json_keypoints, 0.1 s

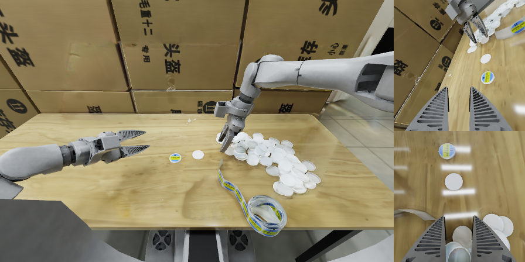R 310 -96 57, 0 27 -96, 100 0 0, 62. L 242 232 143, 72 -56 -41, -64 -30 -71, 48. Base. Camera -235 23 564, 79 0 -62, 0 -100 1
{"right": {"points": [310.6, -128.1, 172.6, 269.4, -96.4, 57.0, 351.3, -96.2, 56.8]}, "left": {"points": [155.4, 300.2, 191.9, 220.1, 222.3, 119.2, 263.2, 242.6, 167.1]}, "base": [0.0, 0.0, 0.000]}

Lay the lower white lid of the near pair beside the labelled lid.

{"right": {"points": [314.0, -139.0, 173.6, 271.6, -110.2, 57.4, 354.6, -107.0, 57.6]}, "left": {"points": [155.2, 300.3, 191.8, 220.1, 222.5, 119.3, 262.8, 242.7, 166.9]}, "base": [-0.2, 0.2, 0.000]}
